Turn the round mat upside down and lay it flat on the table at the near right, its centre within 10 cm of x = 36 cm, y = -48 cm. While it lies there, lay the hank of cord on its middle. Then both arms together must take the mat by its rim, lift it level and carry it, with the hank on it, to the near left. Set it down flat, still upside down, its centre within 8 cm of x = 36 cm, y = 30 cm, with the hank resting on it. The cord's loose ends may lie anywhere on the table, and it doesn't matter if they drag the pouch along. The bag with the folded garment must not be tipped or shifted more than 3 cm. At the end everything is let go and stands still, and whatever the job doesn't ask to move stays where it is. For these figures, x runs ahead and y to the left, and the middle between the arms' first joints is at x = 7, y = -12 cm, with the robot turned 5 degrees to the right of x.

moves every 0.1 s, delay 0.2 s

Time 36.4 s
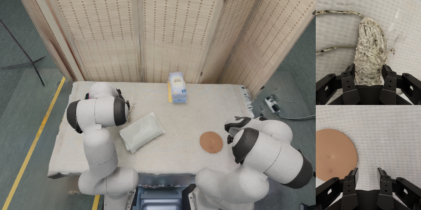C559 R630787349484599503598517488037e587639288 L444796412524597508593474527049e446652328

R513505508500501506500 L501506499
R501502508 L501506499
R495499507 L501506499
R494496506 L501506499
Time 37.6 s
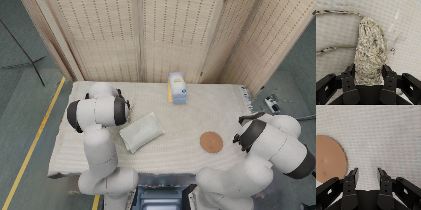C559 R636789351474597503596526487037e594642294 L444796412525597508593474528049e446652329

R499499498 L501506499
R499500497 L501506499
R499501497 L501506499
R499501497 L501506498
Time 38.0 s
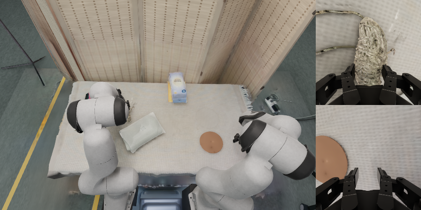C559 R636788352474597503596526487037e594642294 L444796412525597508593474528049e446652329

R499501498 L501506498
R500500499 L501506498
L501506498
L501506498
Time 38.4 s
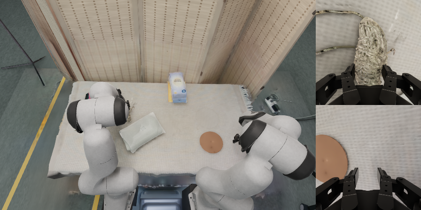C559 R636789351474596503596526487037e594642294 L444796412525597508593474528049e446652329

L501506498
L501506498
L501506498
L501506498
L502497496
L504487494499501500490
L513470490
L521453485499503500490
L535437478498503500490
L545427471498503501490
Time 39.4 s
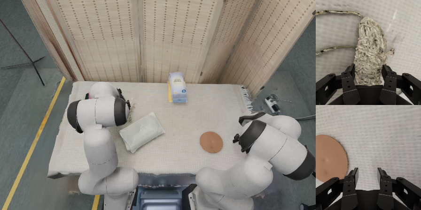C559 R636789351474597503596526487037e594642294 L446794412525596508593474526048e447651327

L555429465499503501490
L560435460499503501490
L564447458499503501490
L566456458499503502490
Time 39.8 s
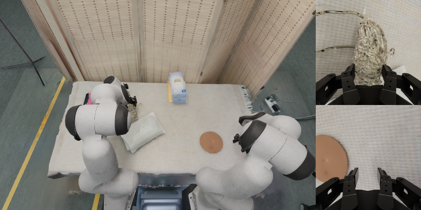C559 R636789351474597503596526487037e594642294 L463776410527596507594472521048e451644314

L567465461499502503490
L568471463498502503490
L568476464499502503490
L567479465499503503490
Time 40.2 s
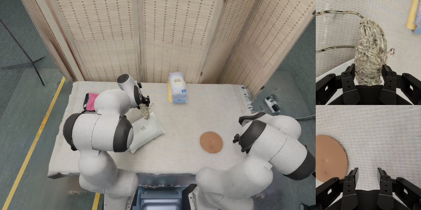C559 R636789351474597503596526487037e594642294 L487765402528596505594472517048e454639303

L566483466499503503490
L565486468500502503490
L565488471500502503490
L566490475501502503490
